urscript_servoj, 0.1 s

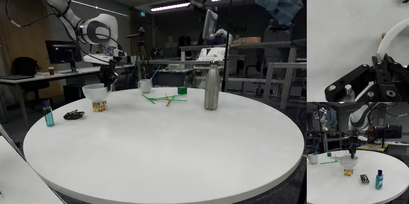R joints 4 21 7 -116 8 136 -9, 584 139 123, -4 12 -99, -26 96 12, 7. Camera 65 -584 300, 74 61 -28, 63 -78 -3
servoj([0.0761, 0.3703, 0.1258, -2.0195, 0.1416, 2.3719, -0.1651])
rq_move(234)

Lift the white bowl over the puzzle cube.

servoj([0.0761, 0.3703, 0.1257, -2.0190, 0.1416, 2.3710, -0.1677])
rq_move(177)
